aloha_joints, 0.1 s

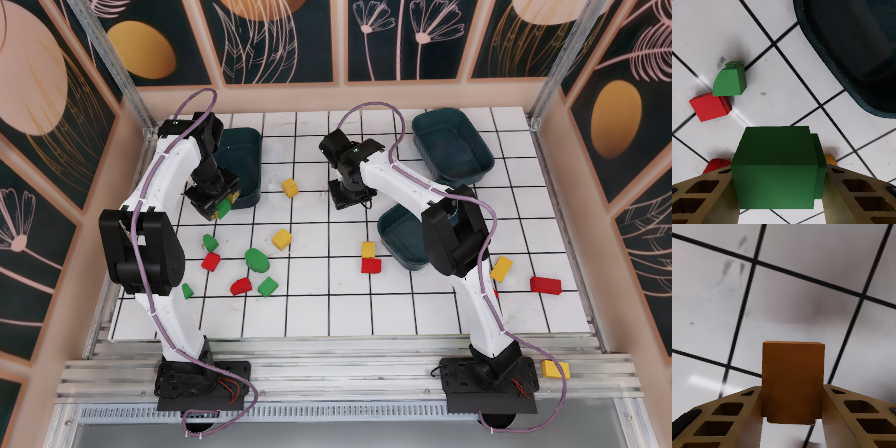R joints 38 130 112 -58 5 18, 412 -20 71, 25 7 -97, 31 -95 1, 31. L joints -4 109 97 -78 0 -56, 357 277 139, 0 0 -100, 78 -62 0, 42. Camera -162 -2 956, 50 2 -87, -1 -100 -2
[-0.071, 1.911, 1.698, -1.362, 0.004, -0.986, 0.45, 0.657, 2.275, 1.953, -1.004, 0.094, 0.311, 0.33]

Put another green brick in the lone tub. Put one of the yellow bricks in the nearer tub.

[-0.032, 2.163, 2.082, -1.557, -0.001, -0.464, 0.00, 0.516, 2.072, 1.780, -1.135, 0.012, -0.002, 0.00]
